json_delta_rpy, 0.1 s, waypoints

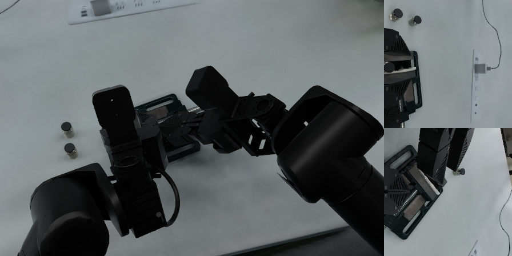R 541 -16 45, 42 61 -67, 83 -56 0, 0. L 540 51 95, 72 6 -69, 8 -100 0, 37. Camera 155 24 780, 46 -10 -88, -22 -98 0

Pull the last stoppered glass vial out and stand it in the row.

{"right": {"position": {"x": 0.0, "y": 0.0, "z": -4.0}, "rotation": {"roll": -0.3, "pitch": 0.2, "yaw": -0.4}}, "left": {"position": {"x": -4.3, "y": -1.1, "z": -28.0}, "rotation": {"roll": 0.1, "pitch": 0.5, "yaw": 0.9}, "grip": 0.26}}
